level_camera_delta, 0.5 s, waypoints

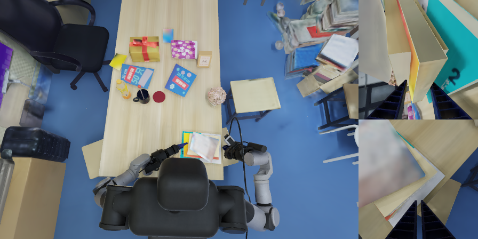R 279 1266 223, -45 80 38, 73 8 68, 9. L 46 1314 245, 86 29 42, -26 96 -13, 41. Camera 1370, 0 95 30, 100 0 0

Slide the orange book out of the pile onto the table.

R468445507498489486522 L502498499504500496492
